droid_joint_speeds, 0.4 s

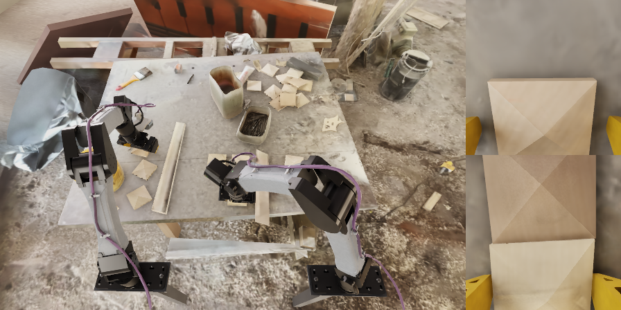R joints 55 120 78 -39 15 57, 268 4 14, 30 -2 -95, -5 -100 0, 67. L joints 11 134 103 -51 4 26, 473 388 13, 16 -4 -99, -26 -96 0, 90. Camera -121 -6 843, 56 3 -83, 2 -100 -2

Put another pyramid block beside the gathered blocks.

[0.00, 0.00, 0.00, 0.00, 0.00, 0.00, 0.41, 0.00, 0.00, 0.00, 0.00, 0.00, 0.00, 0.06]
